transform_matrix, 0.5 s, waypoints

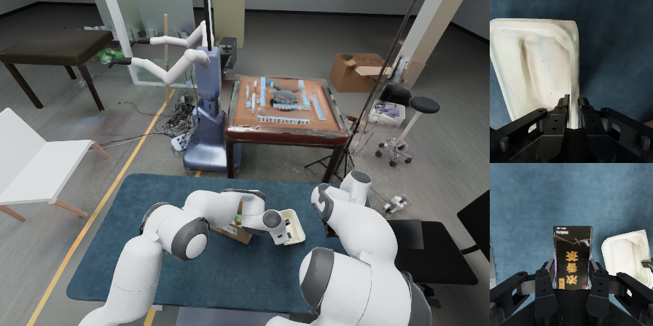R 481 -449 211, 0 0 -100, -4 100 0, 43. L 527 -231 54, 38 -21 -90, -28 90 -33, 10. Camera -46 -66 1125, 69 2 -73, 6 -100 3
right matrix: -0.999 -0.039 0.000 0.481 -0.039 0.999 -0.001 -0.449 0.000 -0.001 -1.000 0.211; gripper: 0.043
left matrix: -0.881 -0.279 0.383 0.527 -0.378 0.901 -0.213 -0.231 -0.285 -0.332 -0.899 0.054; gripper: 0.010

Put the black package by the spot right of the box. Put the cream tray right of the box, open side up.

right gripper: 0.003
left matrix: -0.882 -0.272 0.384 0.529 -0.373 0.902 -0.219 -0.232 -0.287 -0.336 -0.897 0.057; gripper: 0.042
